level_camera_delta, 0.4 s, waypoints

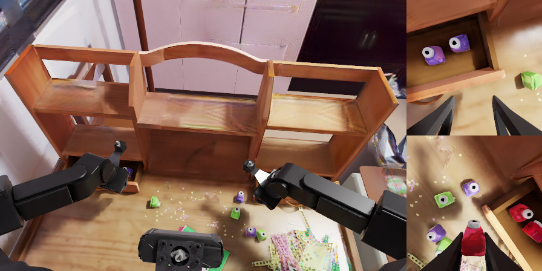R 192 767 379, -20 96 18, 64 -1 76, 26. L -249 773 424, 9 96 25, 94 0 -33, 46. Camera 859, 2 78 62, 100 -2 0

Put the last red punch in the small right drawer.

R574502529499557501489 L593504444500539500501
